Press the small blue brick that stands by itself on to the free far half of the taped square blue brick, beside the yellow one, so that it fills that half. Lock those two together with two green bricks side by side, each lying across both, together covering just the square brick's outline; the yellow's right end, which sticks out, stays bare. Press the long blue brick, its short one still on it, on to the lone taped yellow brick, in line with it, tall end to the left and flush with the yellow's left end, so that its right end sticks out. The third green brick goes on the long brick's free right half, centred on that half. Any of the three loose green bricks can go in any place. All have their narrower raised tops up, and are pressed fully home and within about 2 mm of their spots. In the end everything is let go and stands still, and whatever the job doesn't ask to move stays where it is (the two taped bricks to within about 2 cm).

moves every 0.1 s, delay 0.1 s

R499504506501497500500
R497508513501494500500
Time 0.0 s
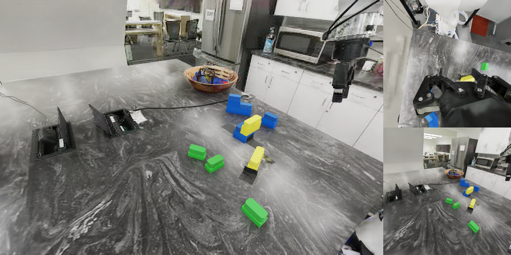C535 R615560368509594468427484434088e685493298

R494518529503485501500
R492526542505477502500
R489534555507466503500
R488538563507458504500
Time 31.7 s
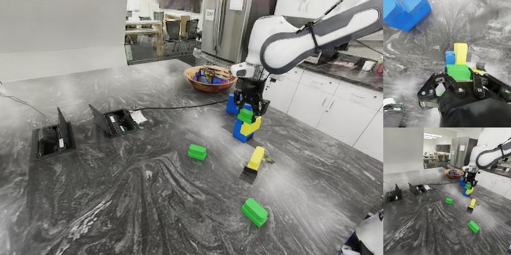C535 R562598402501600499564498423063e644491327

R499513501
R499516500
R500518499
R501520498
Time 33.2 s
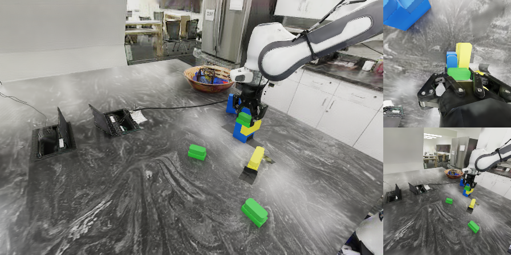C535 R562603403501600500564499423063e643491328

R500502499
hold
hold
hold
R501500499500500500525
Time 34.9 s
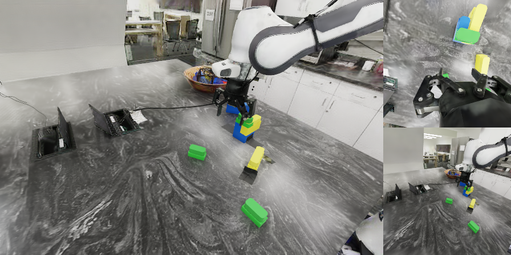C535 R539594386497600501580503441088e639492325

R431528473500480498500
R442525480500485498500
R451523485500489498500
R466520493500493498500
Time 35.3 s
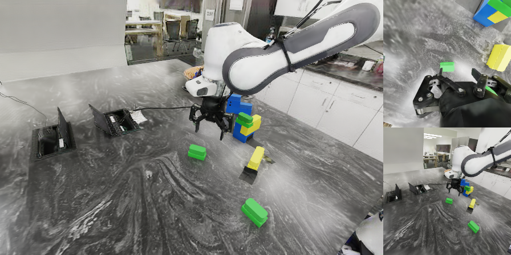C535 R521602375498600500591502458088e626497328

R477517499500496498500
R486511503
R490505505
R492501504
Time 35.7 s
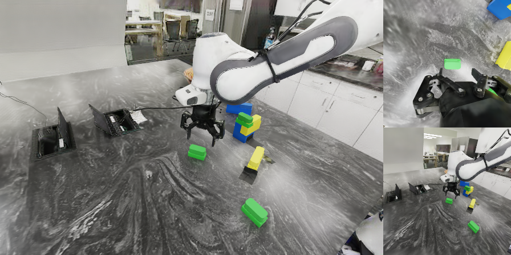C535 R515607373499600500592501462088e620501329

R494500504
R495500503
R495501503
R496501503
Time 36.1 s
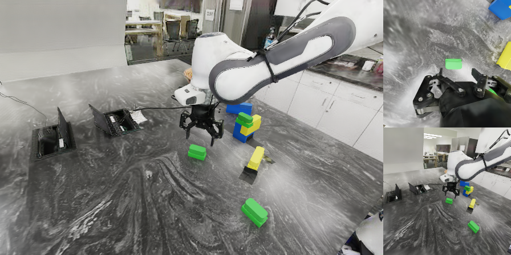C535 R514607374498600500593502462088e620501330

R498502502
hold
hold
R502499500
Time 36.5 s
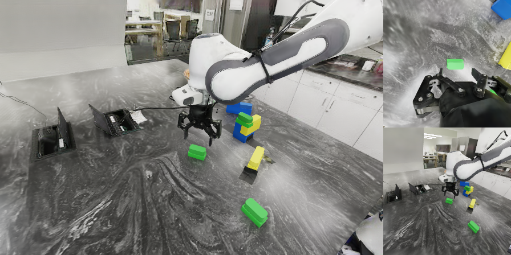C535 R513608374499600500593501462088e618502330

R502498500
R502498500
R502499500
hold
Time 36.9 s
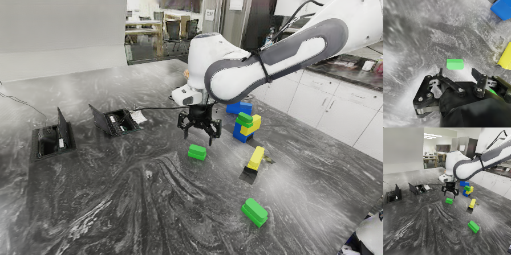C535 R513607374500600500593500462088e618502330

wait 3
R502506500
R502512500
R502524501
R501535501
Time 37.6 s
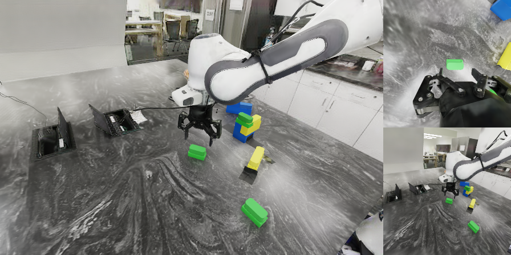C535 R514608374501600500593499463088e617503330

R499538502
R497537503
R497528503
R496520503
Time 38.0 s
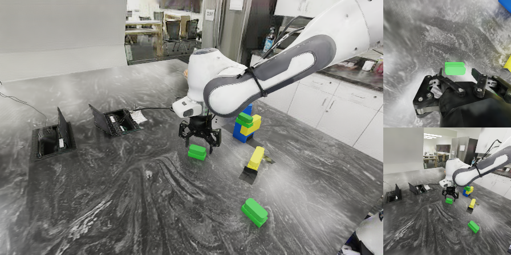C535 R514618374502600499593498463088e615505331

R497511503
R497506503
R497504503
R498503502
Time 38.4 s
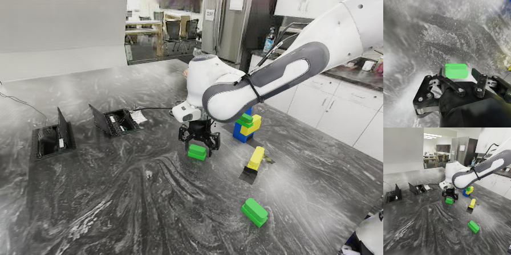C535 R514621374502600499593498463088e614506332

R498503502
R498503502
R499503502
R500503501
hold
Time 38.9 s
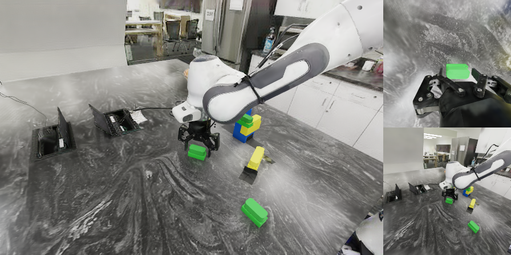C535 R513621374500600500593500463088e614506332

hold
hold
hold
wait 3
R500499500500500500460
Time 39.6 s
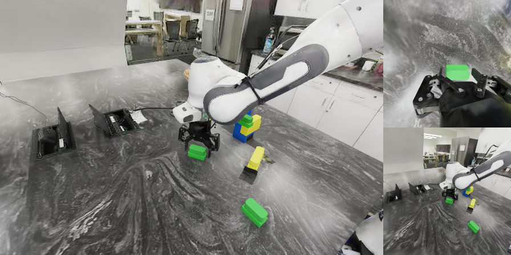C535 R514622375500600500593500462088e614506332

R500499500500500500460
R500499500500500500460
R500499500500500500460
R500499500500500500460
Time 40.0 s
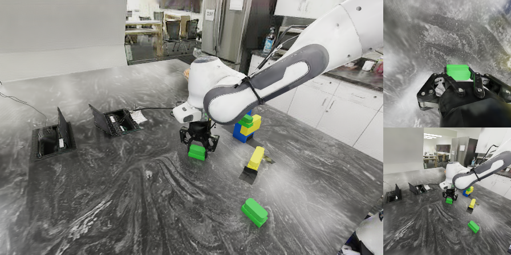C535 R514622375500600500593500462064e614506332

R500499500500500500460
R500491500500500500460
R500483499500500500460
R503463501500502500490
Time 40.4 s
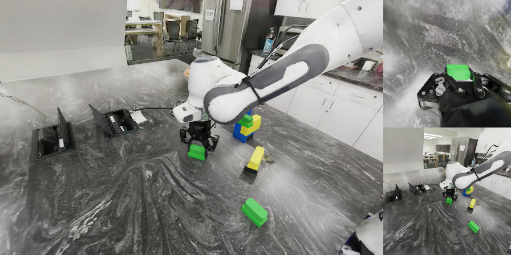C535 R513621375500600501593501462063e614505332

R507446502500504499490
R526433513499509499490
R544427523499513499490
R571434540499518499490
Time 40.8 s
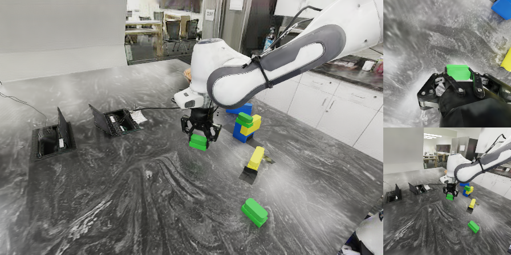C535 R515608377498600501591502458063e620501330

R592444550499522499490
R602455551498523499490
R602462546498523499490
R591469537498520499490
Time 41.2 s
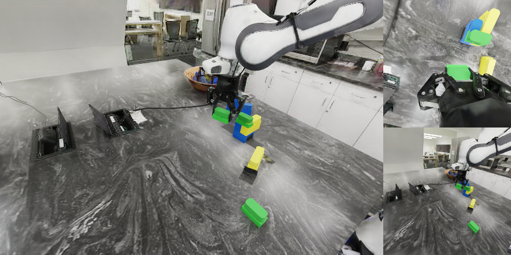C535 R539590395499600502580502440063e635494328

R580475530498517499490
R564485522498514499490
R551493517499511499490
R533508508499508499490
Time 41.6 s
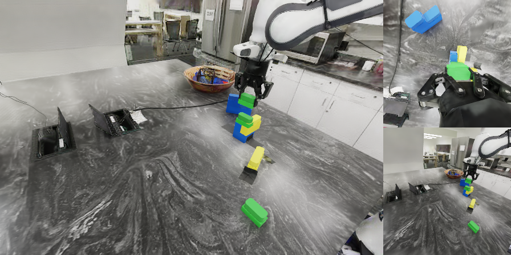C535 R563582407499600501568502427063e648490325

R519521501499506499490
R508532497499503500490
R502539497
R500534499
